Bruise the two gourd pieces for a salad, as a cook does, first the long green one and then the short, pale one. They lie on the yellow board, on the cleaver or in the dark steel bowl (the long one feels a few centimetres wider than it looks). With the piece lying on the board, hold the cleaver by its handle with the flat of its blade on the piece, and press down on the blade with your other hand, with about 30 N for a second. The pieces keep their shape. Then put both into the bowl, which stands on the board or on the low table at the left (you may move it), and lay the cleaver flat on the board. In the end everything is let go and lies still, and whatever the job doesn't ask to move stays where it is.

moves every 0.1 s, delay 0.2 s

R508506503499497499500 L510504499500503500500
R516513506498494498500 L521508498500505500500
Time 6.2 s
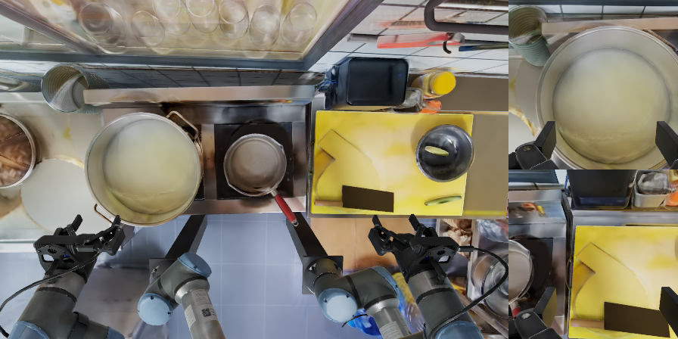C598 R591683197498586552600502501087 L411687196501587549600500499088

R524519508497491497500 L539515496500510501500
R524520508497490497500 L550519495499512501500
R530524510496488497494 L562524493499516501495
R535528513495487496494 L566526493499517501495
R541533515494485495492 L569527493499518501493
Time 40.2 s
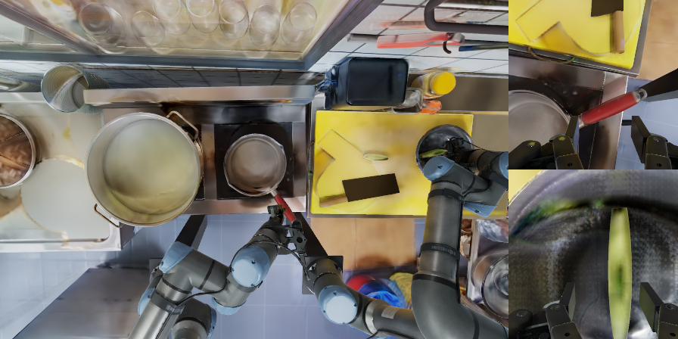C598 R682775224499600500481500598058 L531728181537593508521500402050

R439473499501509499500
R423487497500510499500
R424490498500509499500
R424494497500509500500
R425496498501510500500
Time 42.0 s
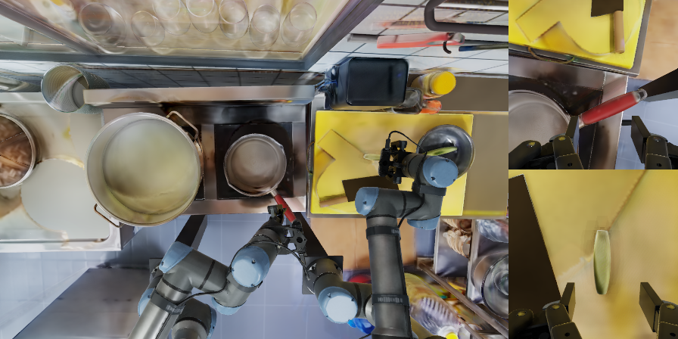C598 R624766223500600500507500600058 L531728181537593508521500402050

R499539499
R499539499
R500535499
R500527499
R500522499
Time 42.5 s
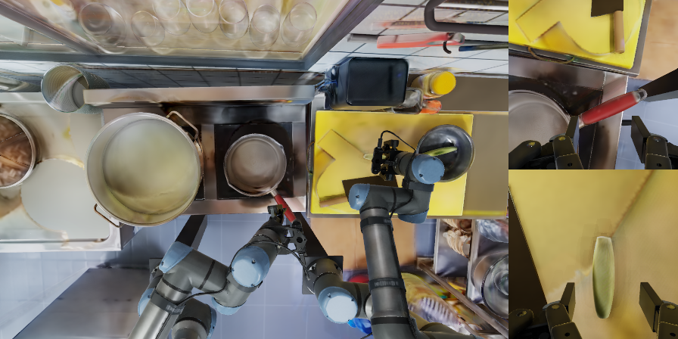C598 R624781223500600501507499600058 L531728181537593508521500402050

R500511499499500500460
R500505499499500500460
R500501499500500500460
R500501500500500500460
R500500499500500500474
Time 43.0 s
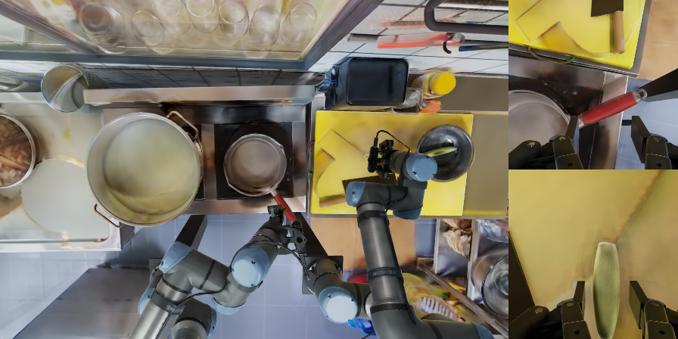C598 R624786222500600500507500600026 L531728181537593508521500402050

R500500499500500500481
R500500500500500500481
R501500500500500500481
hold
hold
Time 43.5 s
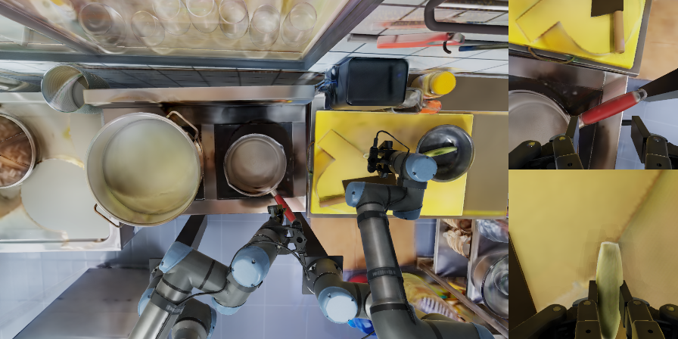C598 R624787222500600500507500600019 L531728181537593508521500402050

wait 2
R500489500
R500479500500498500490
R505461502500497500490
R511451504500495500490
R529447508501494500490
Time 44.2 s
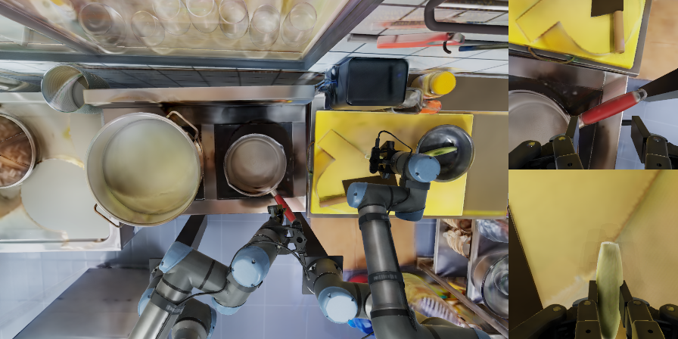C598 R624780222500600499505501600019 L531728181537593508521500402050

R543451511501492500490
R559466515500492500490
R564478517500493500490
R569494518500494500490
R569499518500494500490
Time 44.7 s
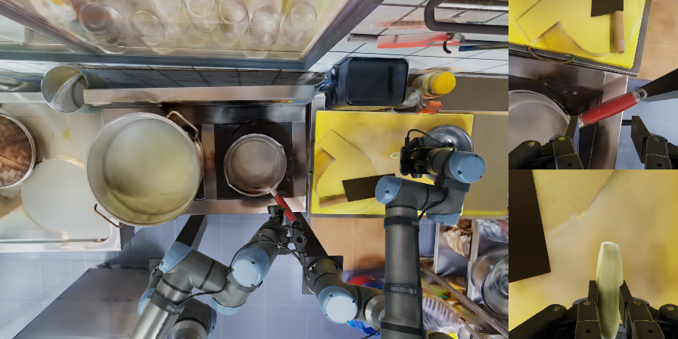C598 R645761228500600500494500600019 L531728181537593508521500402050

R568510517500493500490
R567516517500492500490
R551529512500493500490
R536536510500495500490
R515539504
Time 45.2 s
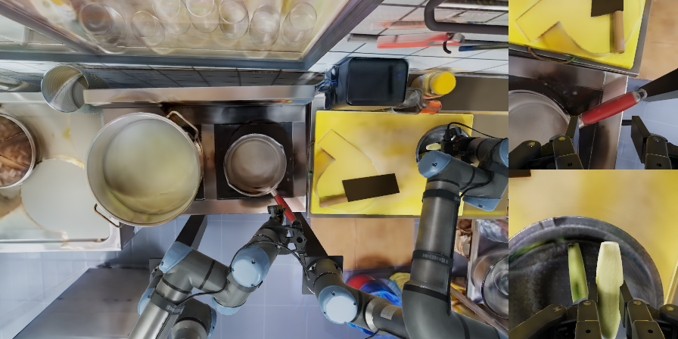C598 R675765236500600500483500599019 L531728181537593508521500402050

R507535502
R500529500
R500525499
R500514499
R499506499
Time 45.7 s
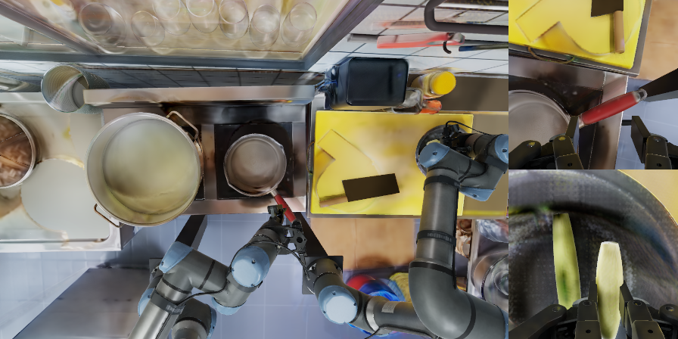C598 R679780237500600501481499598019 L531728181537593508521500402050

hold
hold
R500501500499500500514
R500501500499500500513
R500500500500499500513
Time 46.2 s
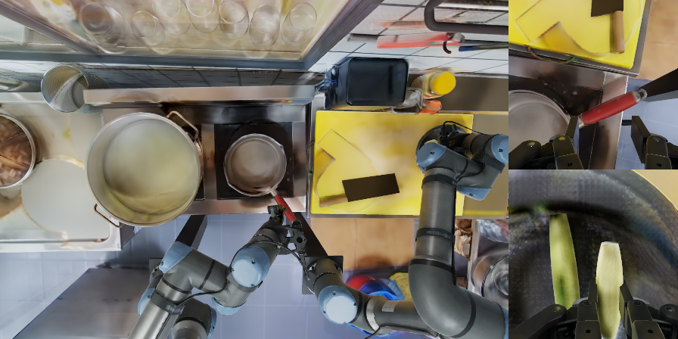C598 R679782237500600500481500598019 L531728181537593508521500402050

R499499500500499500506
R499490500
R500479500
R500462500
R499452498
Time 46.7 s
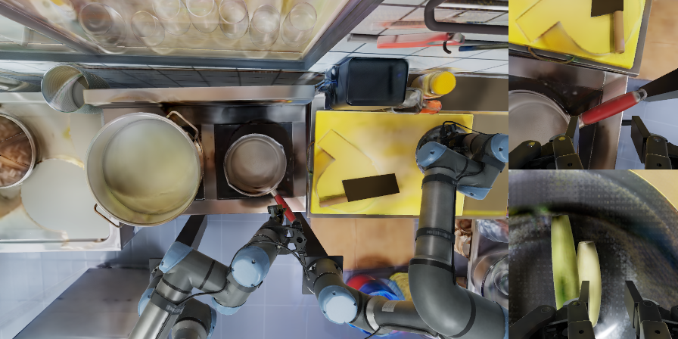C598 R679780236500600499481500598032 L531728181537593508521500402050

R491445488501500500516
R484444478501500500516
R480452474500500500524
R481460475500500500512
R486474482500500500512
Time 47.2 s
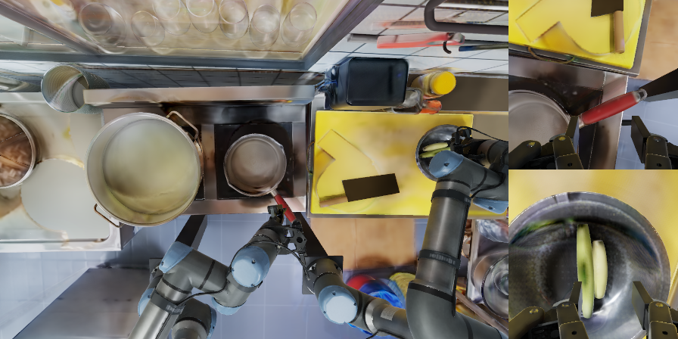C598 R674756230500600500481500598049 L531728181537593508521500402050

R490481486
R495492494
R497497497
hold
hold
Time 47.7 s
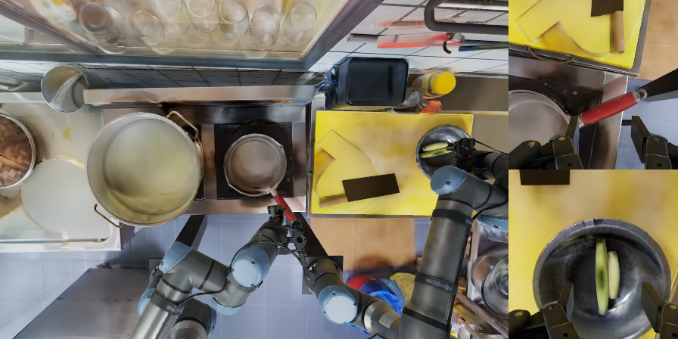C598 R670749225500600500481500598061 L531728181537593508521500402050

hold
hold
hold
hold
hold
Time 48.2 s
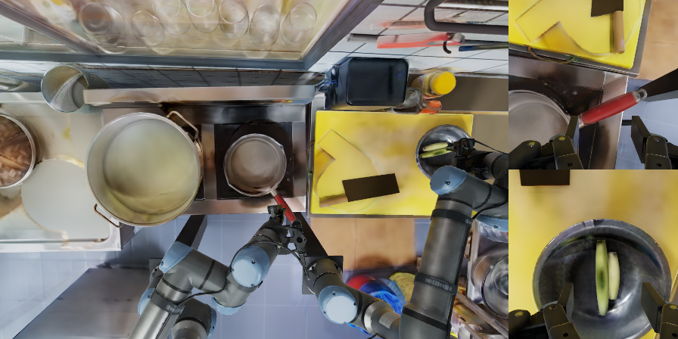C598 R670749225500600500481500598061 L531728181537593508521500402050

hold
hold
hold
hold
hold
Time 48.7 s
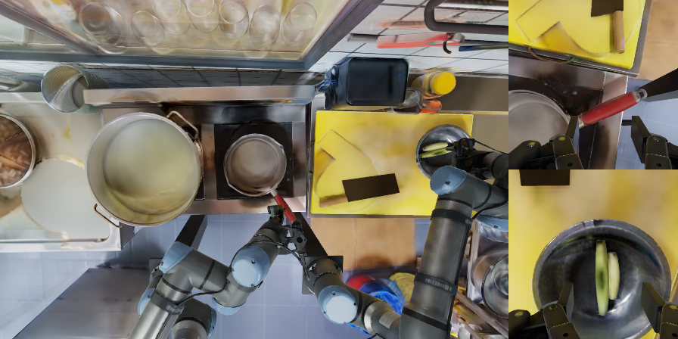C598 R670749225500600500481500598061 L531728181537593508521500402050

hold
hold
hold
hold
hold
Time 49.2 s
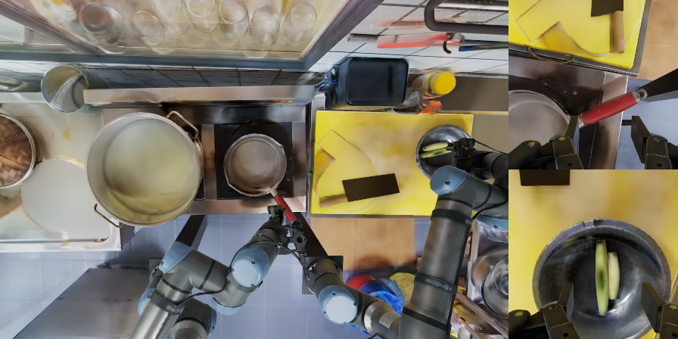C598 R670749225500600500481500598061 L531728181537593508521500402050

done
